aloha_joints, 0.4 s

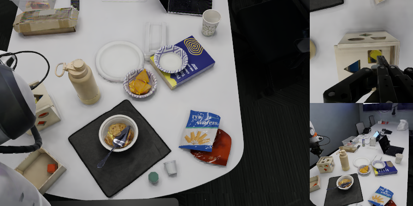R joints 9 14 20 -133 -9 145 10, 448 261 223, -2 -1 -100, -44 90 0, 0. Camera 12 -212 1087, 45 -1 -90, -2 -100 0
[0.164, 0.242, 0.355, -2.315, -0.157, 2.533, 0.174, 0.00]

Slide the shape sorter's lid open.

[0.166, 0.302, 0.351, -2.257, -0.192, 2.546, 0.153, 0.00]
